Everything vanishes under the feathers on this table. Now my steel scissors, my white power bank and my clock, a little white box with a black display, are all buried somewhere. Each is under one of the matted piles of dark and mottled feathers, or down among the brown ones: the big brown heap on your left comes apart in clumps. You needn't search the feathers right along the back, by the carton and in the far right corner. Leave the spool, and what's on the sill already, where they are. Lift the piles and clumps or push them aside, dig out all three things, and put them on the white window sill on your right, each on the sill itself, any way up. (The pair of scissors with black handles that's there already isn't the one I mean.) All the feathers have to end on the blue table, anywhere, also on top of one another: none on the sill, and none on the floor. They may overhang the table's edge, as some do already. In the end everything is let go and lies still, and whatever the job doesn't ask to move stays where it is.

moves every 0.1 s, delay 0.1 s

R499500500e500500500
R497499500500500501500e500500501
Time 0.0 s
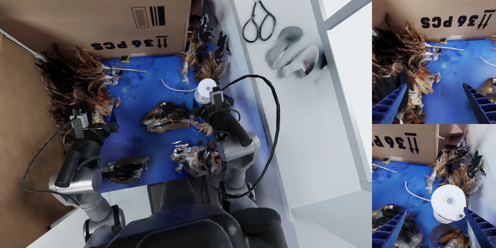C583 R533688301474560576595502531104e561681199 L427683282498556583600498504103e435681175

R492498500499500503500e500500502
R488497500499500505500e499500504
R484497500499501506500e499500504
R481496500498501507500e499499505
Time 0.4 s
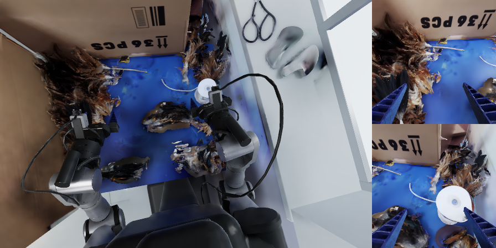C583 R529687301471559576595507531104e561681200 L427683282498556583600498504103e435681175

R477495500498500508500e499499507
R475495499497500509500e500499507
R472494497496501511500e499499508
R469493496496501511500e499499508
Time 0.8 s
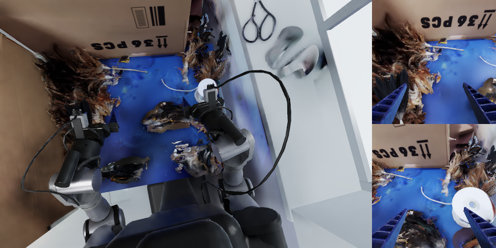C583 R521685301466558574594518529104e560680202 L427683282498556583600498504103e435681175

R466493494495500512500e499498509
R464493493494500512500e499498510
R464493492494500512500e498498510
R462492489493500513500e498498510
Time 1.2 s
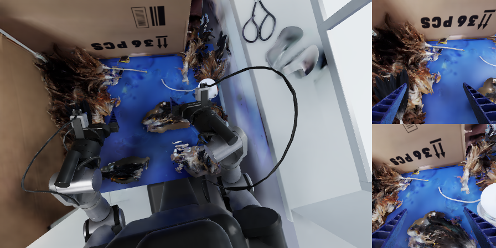C583 R506682298455556570588540525104e560679207 L427683282498556583600498504103e435681175

R462493487491501513500e498497511
R461493485490500513500e498497512
R461494483489500513500e498497512
R462494481488500512500e498496512
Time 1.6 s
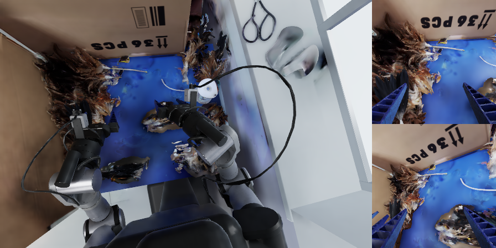C583 R490679293445555563578560517104e559678212 L427683282498556583600498504103e435681175

R462495478488500511500e497496513
R463496477487501511500e498496513
R464498474485501510500e498495513
R466499473485500509500e497495513
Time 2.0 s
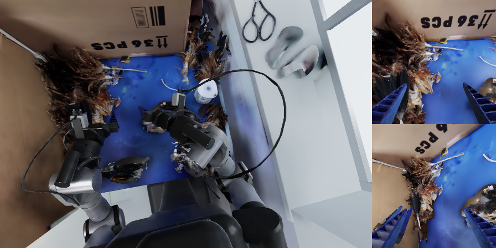C583 R474676284436555553566575502104e558677217 L427683282498556583600498504103e435681175

R469500471484501508500e497495513
R471502470483502507500e497494513
R473503469483501506500e497494513
R475505469483502505500e497494513
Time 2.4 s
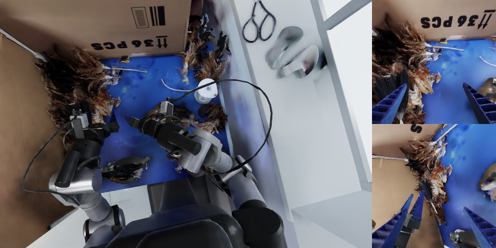C583 R461676271430559541556580481104e556674222 L427683282498556583600498504103e435681175

R478506469483503503500e497493513
R480508467482503502500e496493513
R484510468482503501500e497493513
R485513464482502499500e497493512
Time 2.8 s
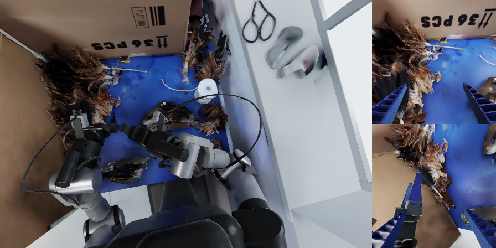C583 R453678261429563530549576457104e555672227 L427684281498557582600498504103e435681175

R486517458481501498500e496493511 L502495503
R488520453480501497500e496493510 L503492504504501499500
R491523448479500495500e496494509 L505488507505501499500
R494527443479498493500e495494508 L507485508506501499500e500500507
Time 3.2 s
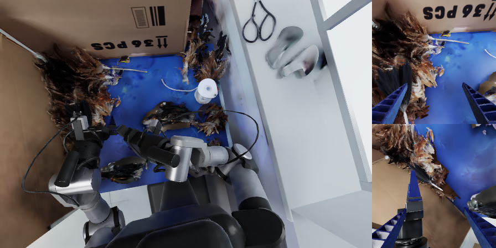C583 R448680255430567525540565436104e555668233 L424688278496561579600499505101e435682173

R500500500500500500500 L508481512507502499500
R500500500500500500500 L509479513507502499500
R502500496496500499500 L509483510506502499500
R502503493495499498500 L506489505504501499500
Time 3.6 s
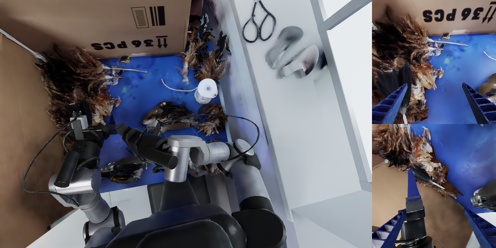C583 R448678255430568524536562430104e555665237 L425686280497559581600499504101e435682173

R502504494498498498500 L505490505503501499500
R502505494498499498500 L505491504
R502505495 L505491504
R502504495 L504492504503501499500
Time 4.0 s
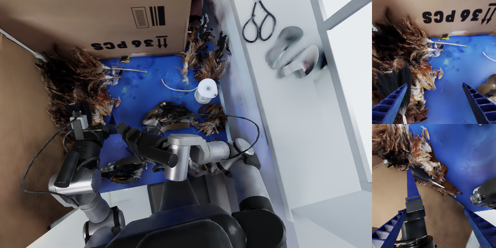C583 R448677255431568523536561430104e555664237 L425686280497558581600499504101e435682174

R502504496 L504492504503501499500
R502504496 L504493504
R503504496 L503493504
R503503497 L503493503
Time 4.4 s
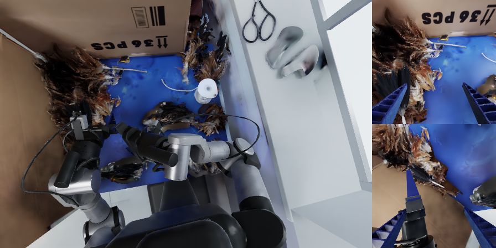C583 R448677255431569523537560429104e555664238 L426685280498558582600498504102e435682174

R502503497 L503494503
R502503498 L502494503
R502503497 L502496502
R502504497e498503496 L502497502
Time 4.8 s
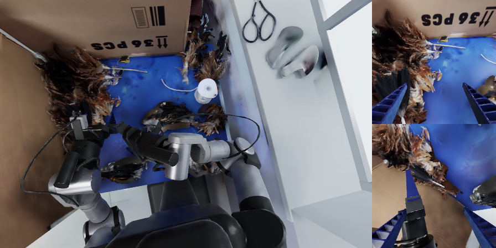C583 R448676256431569523537560429104e555664238 L426684281498557582600498504102e435682174

R502505497e498504496 L502497501
R501505496 L501498501
R501506496
R501506496
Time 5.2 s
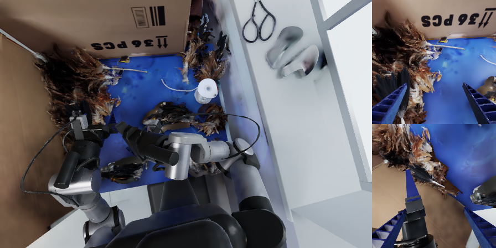C583 R449676256431569523537561429104e555664238 L426684281498557582600498504102e435682174

R501506496
R514501498
R527496500
R532498500498500496500 L496501500
R529501500497501494500 L496502499
R519504498494503490500 L499504498
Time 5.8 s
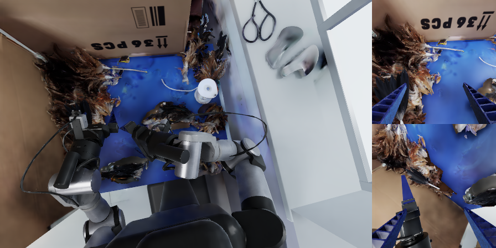C583 R458675255434572520540557428104e559663239 L427683282499555583600497503104e435681174

R513508496492505486500 L499504498
R508510494492505484500 L499503498
R508512493492504484500e484473524 L500502499
R507513492492504484500e487470523
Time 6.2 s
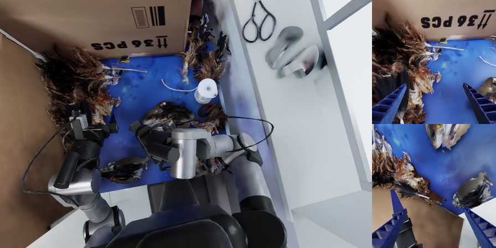C583 R464679253451586514544539419104e554658244 L427683281499556583600497503104e435681174

R510514495493505483500
R508513492492505484500
R506513491491505484500e479479510
R504513490491505483500e478475511
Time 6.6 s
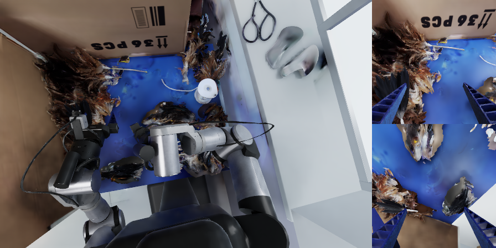C583 R468685249473596505545518413104e546649250 L427683281499556583600497503104e435681174

R504512492492505483500
R500515486493505492500
R497518482494507500500
R494520476495507506493e516508499
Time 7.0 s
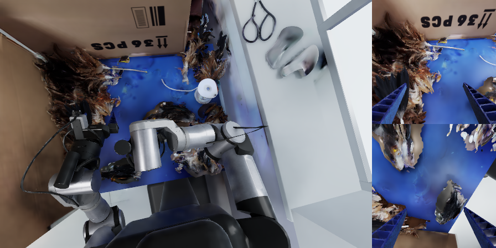C583 R468690244488599496539501408104e540644252 L427683281499556583600498503104e435681174

R489519472496506509493e520507500
R490518473497506509492
R488517471497506509495
R493510483498503505500
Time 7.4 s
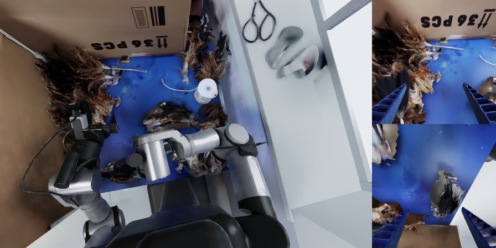C583 R463697234475597493530500404095e546649250 L427683281499556583600498503104e435681174

R494509484498503505495e508502500
R490510483498504507500e509503499
R494511483498503505500
R497506489498502503500
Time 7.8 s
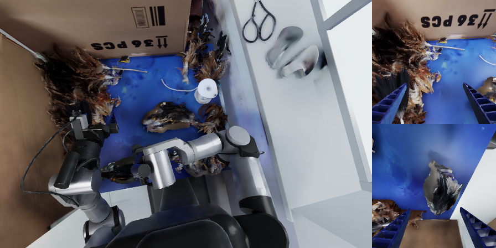C583 R460701227467594492524500403090e549653248 L427683281499556583600498503104e435681174

R497505491499502503500
R495505491499502503500
R496506490499502502500
R496504492499502502500
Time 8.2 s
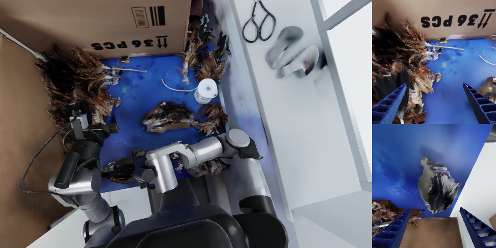C583 R458704224463592492521500402090e550656245 L427683281499556583600498503104e435681174

R497503493499501502500
R497503494
R497503494499501502500
R497502494
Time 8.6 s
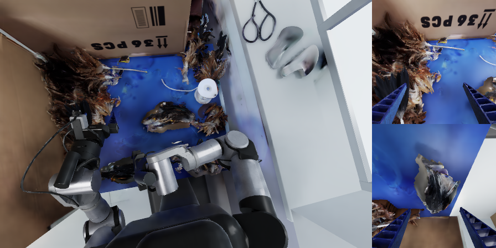C583 R457705222460591492519499402090e551658244 L427683281499556583600498503104e435681174

R498503494499501502500e503500500
R499502496e503498502
hold
hold
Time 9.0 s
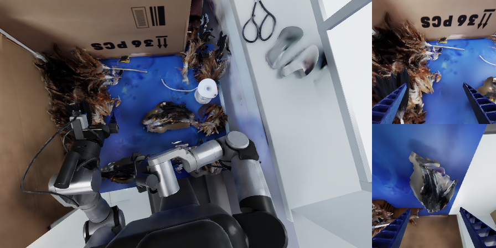C583 R456706220458590491518499402090e551658243 L427683281499556583600498503104e435681174

hold
R494511500
R490520499
R492521497500501500500
R493517498
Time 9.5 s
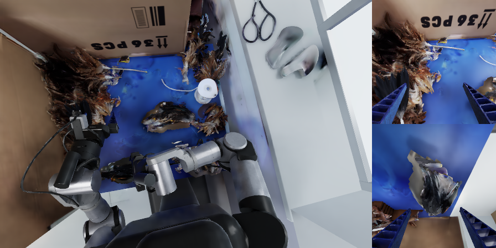C583 R454710220458590491518499402090e551659243 L427683281499556583600498503104e435681174

R494515497
R494513498
R496510498
R496508499
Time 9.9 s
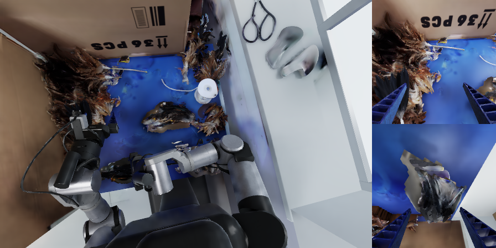C583 R451716219457590492517500402090e549662240 L427683281499556583600498503104e435681174

R497507499
R497506499
R498505499501500500500
R499505499e500496504
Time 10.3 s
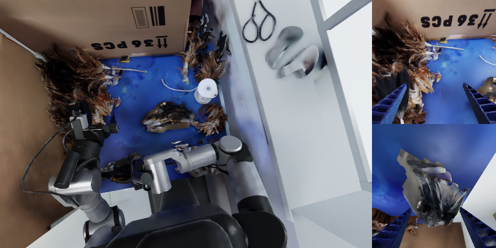C583 R450718219457590492517500402090e548662240 L427683281499556583600498503104e435681174

R500506498e500496505
R501506501
R501503501500500500460
R501501501500500500460
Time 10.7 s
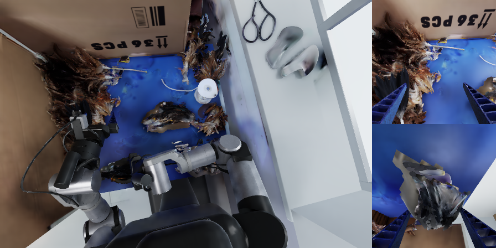C583 R449720219457590493518500402083e548661240 L427683281499556583600498503104e435681174

R501501501500500500460
R500501500500500500460
R500501499500500500460
R500501500500500500460
